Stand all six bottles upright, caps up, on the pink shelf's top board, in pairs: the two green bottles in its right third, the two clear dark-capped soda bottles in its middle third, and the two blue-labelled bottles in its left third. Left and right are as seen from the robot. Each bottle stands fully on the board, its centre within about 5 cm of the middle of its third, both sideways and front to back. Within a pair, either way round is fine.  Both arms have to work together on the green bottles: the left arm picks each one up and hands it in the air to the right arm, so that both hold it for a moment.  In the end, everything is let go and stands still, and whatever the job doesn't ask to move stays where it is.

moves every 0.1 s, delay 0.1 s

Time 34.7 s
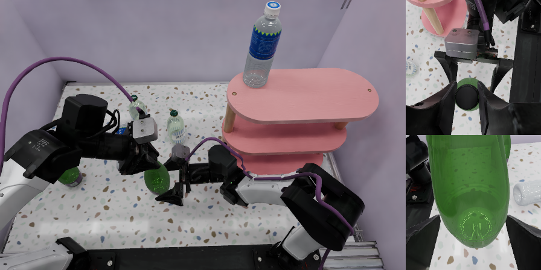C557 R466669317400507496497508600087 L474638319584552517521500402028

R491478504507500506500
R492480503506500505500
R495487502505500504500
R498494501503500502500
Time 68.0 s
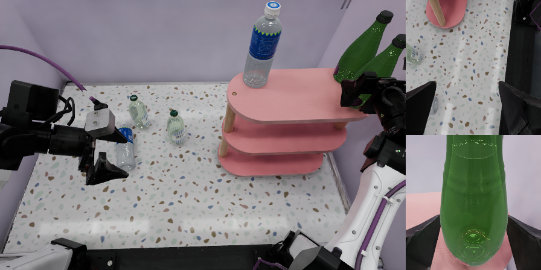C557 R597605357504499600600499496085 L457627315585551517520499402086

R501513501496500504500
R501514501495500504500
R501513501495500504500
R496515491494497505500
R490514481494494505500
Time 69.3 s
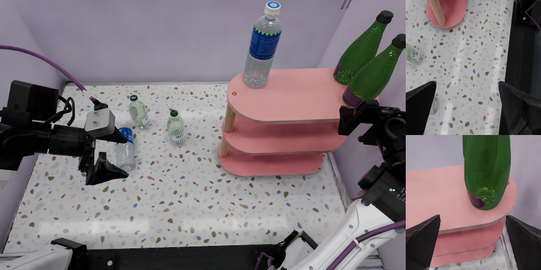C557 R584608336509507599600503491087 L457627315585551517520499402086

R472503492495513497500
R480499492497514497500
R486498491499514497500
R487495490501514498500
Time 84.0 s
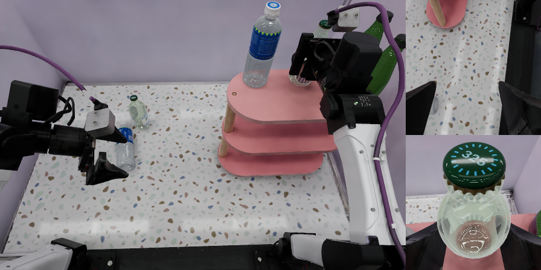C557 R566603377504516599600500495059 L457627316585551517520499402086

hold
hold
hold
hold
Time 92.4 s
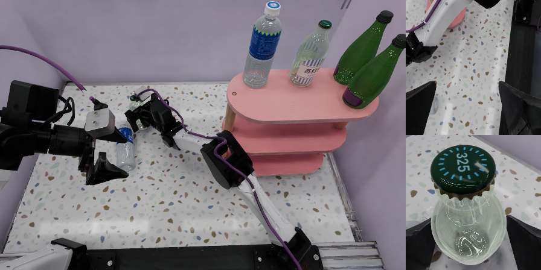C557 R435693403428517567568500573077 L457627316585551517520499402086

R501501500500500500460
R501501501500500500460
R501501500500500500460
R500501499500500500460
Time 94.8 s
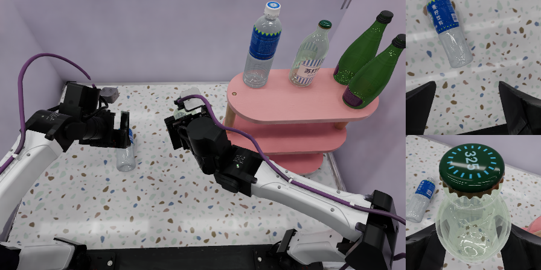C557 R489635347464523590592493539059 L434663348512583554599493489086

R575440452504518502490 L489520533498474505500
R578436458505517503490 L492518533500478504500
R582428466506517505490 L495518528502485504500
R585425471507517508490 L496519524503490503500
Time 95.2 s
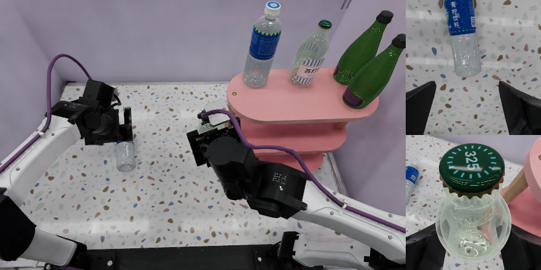C557 R506626332474526593594486530059 L432672355497588548599497511086

R581429476507516509490 L496517515502494503500
R575436480506514509490 L496518508501496503500
R563447485505512508490 L495515503500497503500
R552454488505510508490 L494513500499497503500
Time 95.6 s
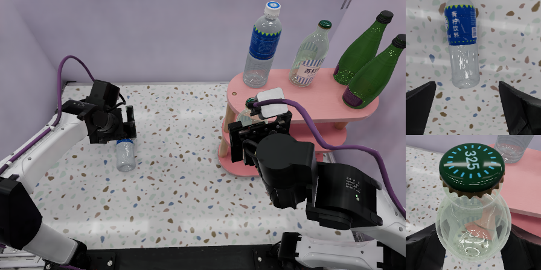C557 R525609325483522596597489520059 L432676359495587548599498515086

R542460492505509510490 L494509501500497503500
R537462494506508511490 L495507502500497503500
R530467496506507511490 L494508501500497503500
R525471497506507511490 L494508501499497503500
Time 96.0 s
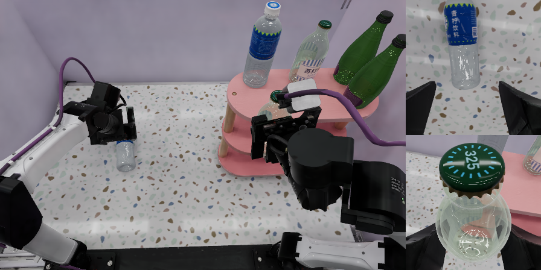C557 R533602323486521597598490516059 L432677359494587548599498516086

R520475497506505510490 L495507500499498503500
R517477498506505510490 L496505500499498503500
R516477498506505510490 L497502500
R516477498506505510490
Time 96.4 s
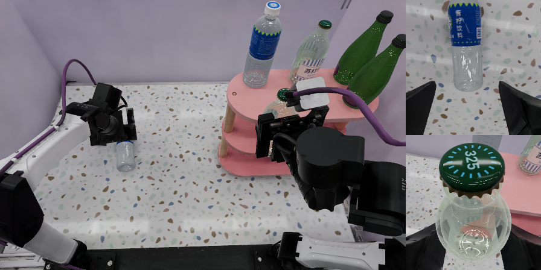C557 R535601323486521597598491516059 L431679359491588547598500518086

R514478499505505509490
R511481500505504508490
R505488501503503506490
R499496502501501503490
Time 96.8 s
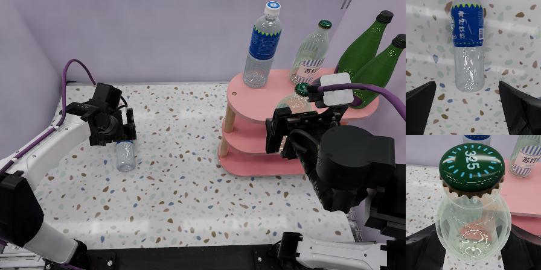C557 R539596322489516598599497512059 L430679360490587548598501518086

R495501502
R494502501
R495502500
R495502500
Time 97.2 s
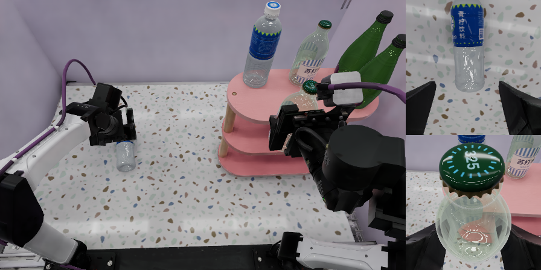C557 R540595323490514598600499510059 L430679360490587548598501518086

R496502500
R496502500
R496501500
R497501500
R498501500
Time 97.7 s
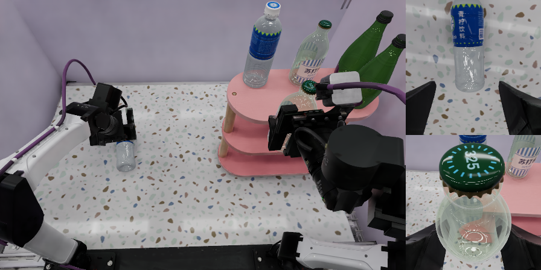C557 R539595323489515598599499511059 L430679360490587548598501518086

hold
hold
hold
hold
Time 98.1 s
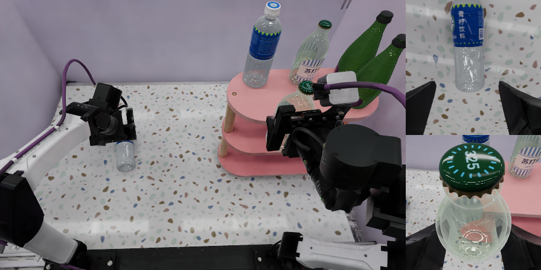C557 R539595323488515598599499512059 L430679360490587547598501518086

R492496505501490499490 L504508509505500498500
R484492510501480499490 L507515518509500497500
R491490517501479499490 L506535520509500497500
R496490520502480499490 L505548521508500497500
R501486521503481499490 L503551517505500498500
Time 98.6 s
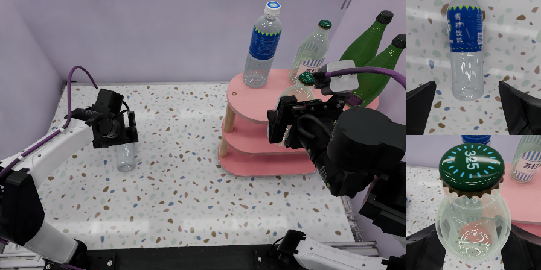C557 R541595328485518597599500515059 L431686361491586550598500518086

R501481523505482500490 L500548515503500499500
R510472532508485501490 L499534515503500499500
R519464540512488500490 L498525515503499499500
R532466549514493499490 L496517511502499499500
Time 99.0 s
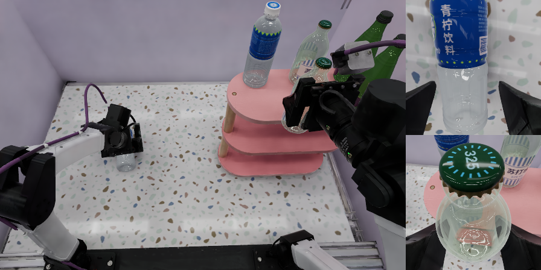C557 R551596338486523596599502514059 L431703362490588547598501518086

R539468554516498497490 L494514507500499499500
R525485544515498496490 L494508504
R513500534512499496490 L496504503
R499510518509497496490 L497501503
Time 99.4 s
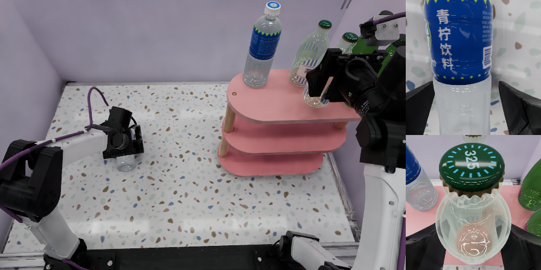C557 R567596354493520598600503506059 L430708363489588546598501520086

R494515507505496497490 L498500503
R493505498506496497490 L498500502
R492496494507496497490 L497500502
R492496494506496497490 L497500502
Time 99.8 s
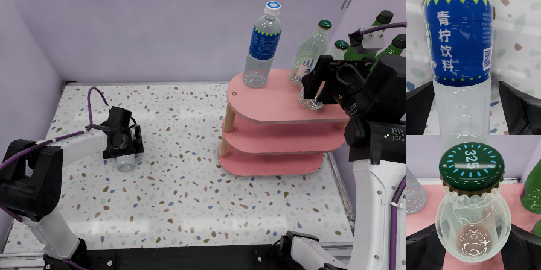C557 R568603358493521598600503506059 L430708363490588547598501520086

R492496496505496497490 L498500501
R492496498504496498490
R492496498504496498490
R493496498504496498490
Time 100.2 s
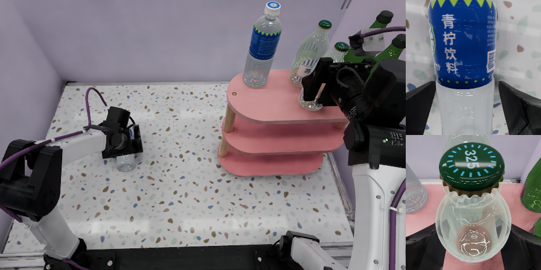C557 R568603357493520598600503506059 L429708364490588547598500520086

R493496498503496498490
R493496498503496498490
R493496498502496498490
R495496499502497499490
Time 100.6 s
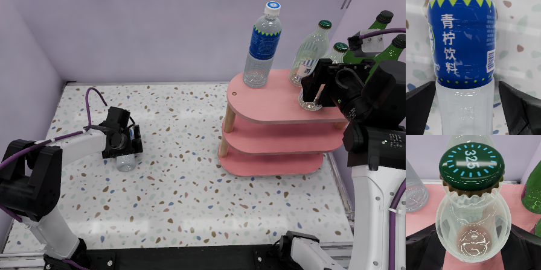C557 R567603357492518598600502508059 L429708364490588547598500519086

R496496499
R499496499
R500497500
R501497500
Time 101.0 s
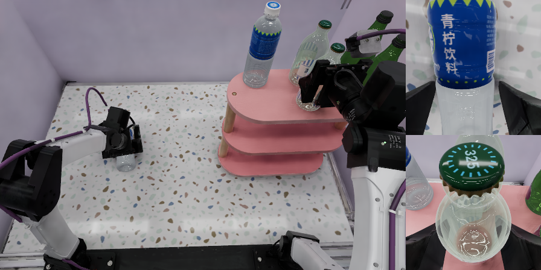C557 R565603357489518598599502511059 L429708364490588547598500519086

R502497500
R502498500
R501498500
hold
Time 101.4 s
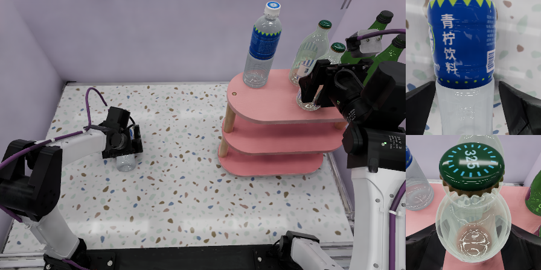C557 R565603357489517598599501511059 L429708364490588547598500519086

hold
hold
R501500500500501500529 L500499500500500500460
R501499500500501500529 L500499500500500500460
R501500500500501500527 L500499500500500500460
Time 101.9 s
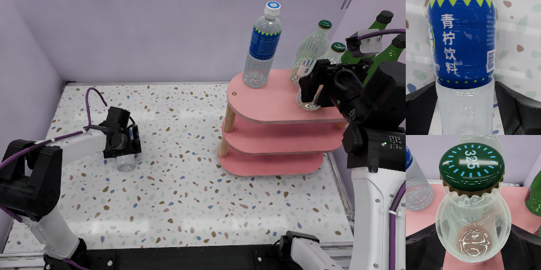C557 R565601357489514598599501511072 L429708364490588547598501519069

R501512499495501501500 L501499501500500500460
R501524502490501502500 L501499501500500500460
R501528504488500503500 L501499501500500500460
R501528503488500502500
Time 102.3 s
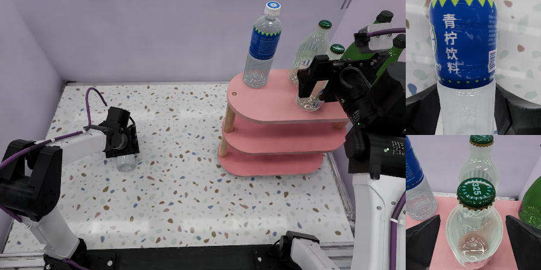C557 R565595356489506599599498511087 L429708364490588547598501520062

R499529490486499503500 L501484499
R497525476486497503500 L501469496499501500490
R495516462489496503500 L508439505507503497490
R493507453492495502500 L517409517516506494490
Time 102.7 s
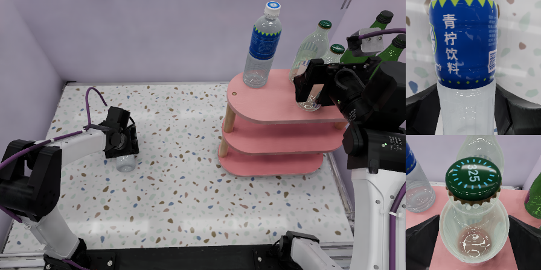C557 R565602356489516598599501511087 L429707362490589544598502519062

R497495443495499502500 L531386530532511488490
R500489437496503502500 L543372540544514484490
R491480448499504501500 L549376533548517482490
R478476460501504501500 L550385525547518483490
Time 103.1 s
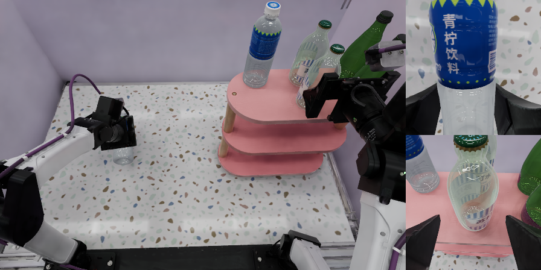C557 R567598341492517598600502508087 L434685363500582558599492511062

R459476479503497502500 L547395517544518483490
R453476492504494503500 L544400511542517484490
R446480503504490504500 L543397508543517483490
R440483513504488505500 L543389507546517482490
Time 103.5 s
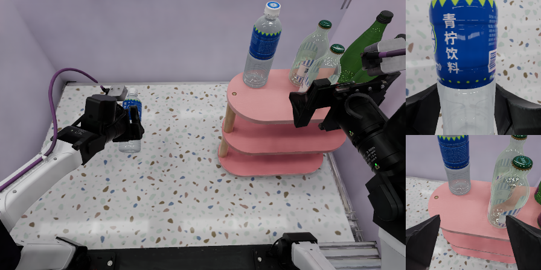C557 R548585331475507597597499525087 L447664362521560577597480489062

R431485518504484504500 L543385504547518481490
R425484518504482504500 L542382501548518480490
R427480513505482504500 L542382497547518479490
R429476507505481505500 L541383493547518479490
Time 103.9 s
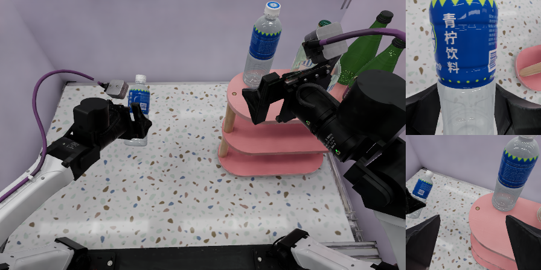C557 R525584335454507589589499546087 L455650360537539584593476471062

R438478504505483504500 L539383490547519479490
R448477500505485504500 L538382486547519478490
R461480499504489504500 L536381483547519478490
R469484498503491503500 L535379479548519477490
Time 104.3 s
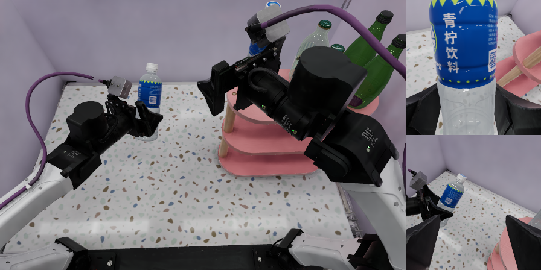C557 R503580338439505579579500561087 L467636358555514582582476449062

R478490498502493502500 L533379477548519477490
R483492498502494501500 L532381475548519477490
R490493497501496501500 L532388476545519478490
R494493497501497501500 L531395477543518479490
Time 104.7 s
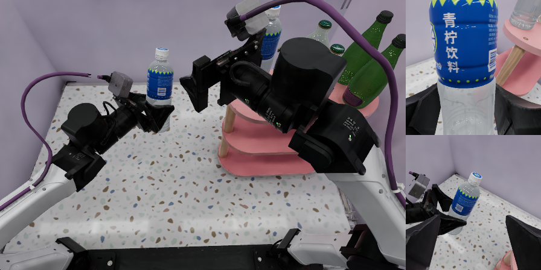C557 R497579338435504576576500565087 L476622355567491574571480433062

R497494496501498501500 L527400480539516480490
R499496497 L522397481538514479490
R499497497 L514396481536511479490
R500497497 L508399480534508479490
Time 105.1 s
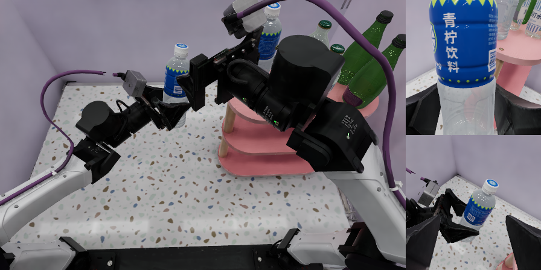C557 R496578338435503576576500565087 L489617355577478560558486420062

R500498497 L503407481530506481490
R500499498 L500416484526504483490
R500499498 L496423485523502484490
L494427484522501485490
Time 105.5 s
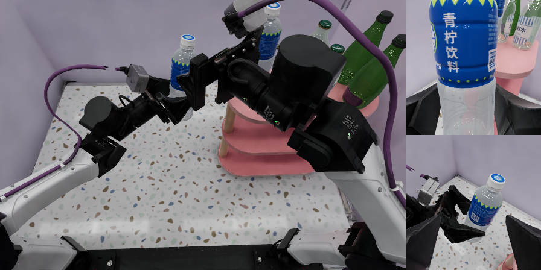C557 R496578338434503575575500566087 L492612355579472554554490416062

L492429484521501485490
L491429484521501485490
L491429484521500485490
L492429483521501484490
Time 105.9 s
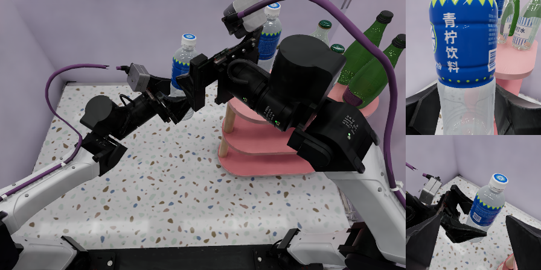C557 R496578338434503575575500566087 L492611355579471554553491416062

L491431484521500485490
L491440486519500486490
L491455488515500489490
L492471491510500492490
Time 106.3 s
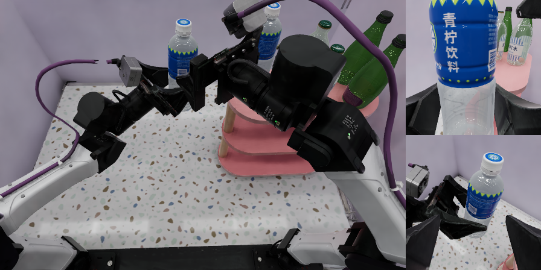C557 R496578338434503575575500566087 L491598353577458549552497415062

L494483493507500495490
L496490495504500497490
L497494496503500498490
L498498498
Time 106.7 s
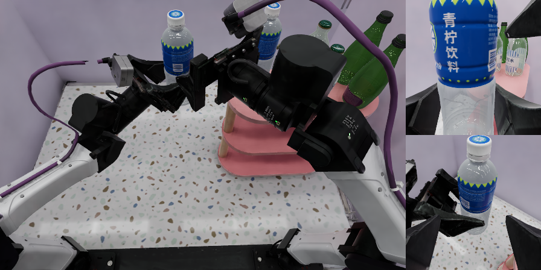C557 R496578338434503575575500566087 L491594352575453546552500415062

hold
L500503500
L500504500
L501505500
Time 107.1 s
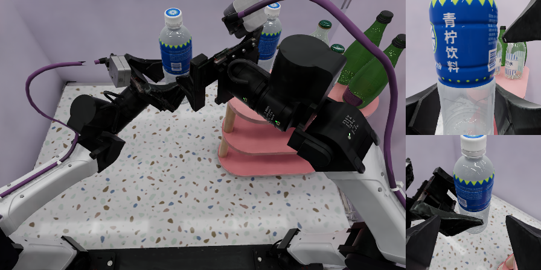C557 R496578338434503575575500566087 L490593351574451545552501415062

L500505501
L501506501
L501507503
L502507502
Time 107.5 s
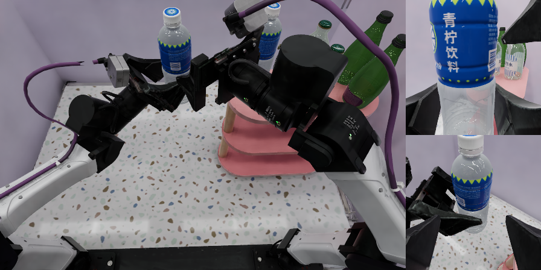C557 R496577337434502575575500566087 L490592351574450545552501415062

L501507503
R491499509501499501500 L502507502
R483498518502499502500 L501507503
R473501531 L501506502
R463506541 L501505502
R465511542499500499500 L501503501
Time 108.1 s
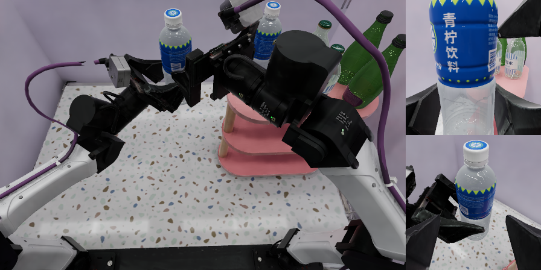C557 R490576342433500574574500567087 L490594351575452546552500415062

R472511537
R482505526
R490500519501501501500
R495497513
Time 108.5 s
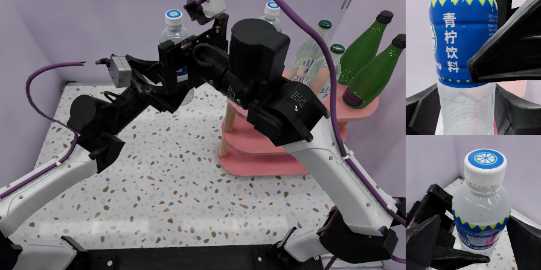C557 R483581349433504574574500567087 L490594351575452546552500415062

R496498511
R496501510
R496503510
R496503510
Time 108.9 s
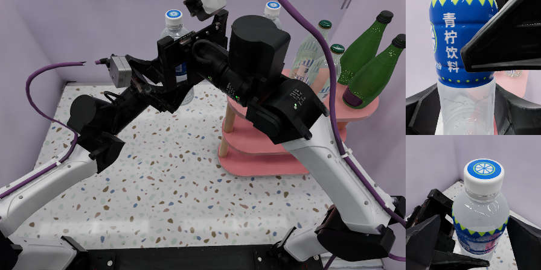C557 R483579350433502574574500567087 L490594351575452546552500415062

R496504510
R497505509
R498503507
R499500502
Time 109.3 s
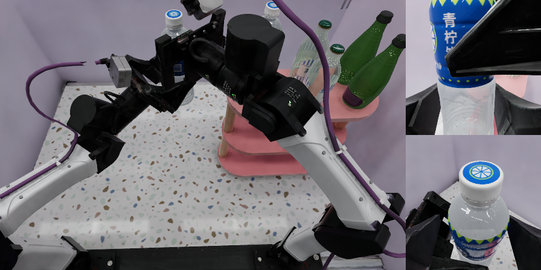C557 R482580352433503574575500567087 L490594351575452546552500415062

R500499500
hold
hold
hold
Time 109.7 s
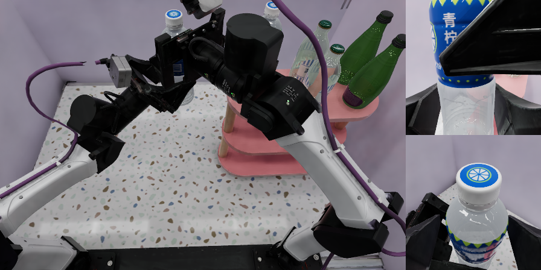C557 R482580352433502574575500567087 L490594351575452546552500415062

hold
hold
R500501499500500499460
R501501499500500499460
R501501499499500499460
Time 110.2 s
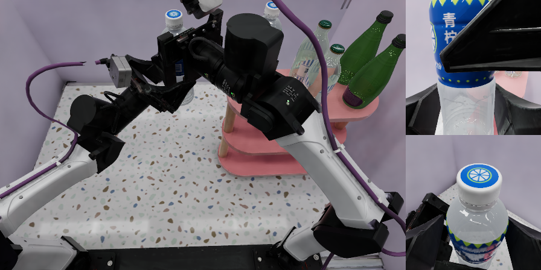C557 R482580353434502575575500566060 L490594351575452546552500415062

R499501498499499500460
R499501498499499500460
R499501498499499500460
R499501498
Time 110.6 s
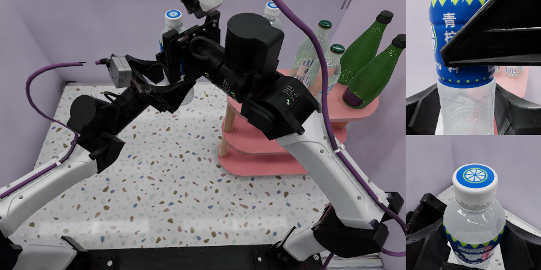C557 R482580353434502575575500566060 L490594351575452546552500415062

R499501498
R499501498
R499501498
R499501498
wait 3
L500500500500500500525
L500500500500500500525
L500501500500500500524
R501490502503501503490 L503510504496500503500
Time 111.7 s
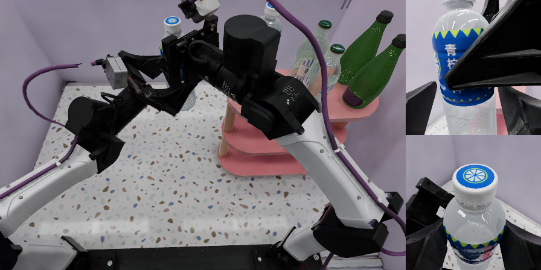C557 R482585352433510573574500568060 L489590350573447543552503415086

R502480502506501505490 L505514506494500504500
R502480502507501505490 L505514506494500504500
R501481502506501505490 L504514506494500504500
R501481502506501505490 L495516498495501503500
R501481502506501505490 L487518489497503502500
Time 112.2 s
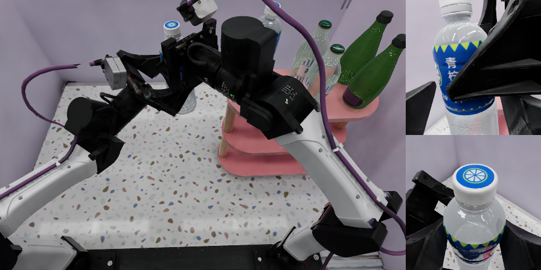C557 R482585352433510573574500568060 L489591350573448544552503415086

R501480501506501505490 L476525480498504502500
R502480501506501505490 L467532477498503502500
R502481501506501505490 L465535484498501503500
R502483501505501505490 L468537489497499503500
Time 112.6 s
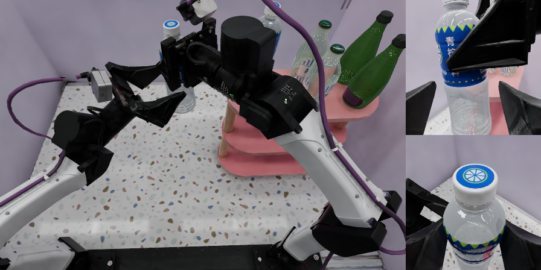C557 R481584352432508573574500568060 L480596344573448545553501415086

R502487500504501503490 L481529495497500503500
R502491499503501502490 L492524499497501503500
R503496499 L500517502497502503500
R503498498 L501517503497502503500
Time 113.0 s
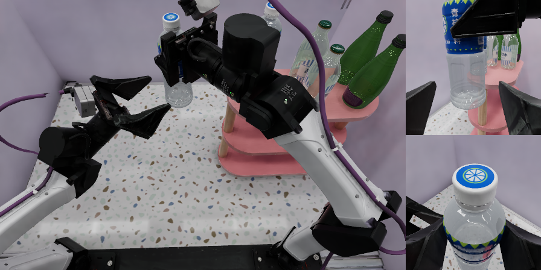C557 R481581353432503573574500568060 L475599341573448545553501415086

R503499499 L501518504497501503500
R502500498 L501518504497501503500
R503500498 L501516504497501503500
R503500498 L501511504498501502500
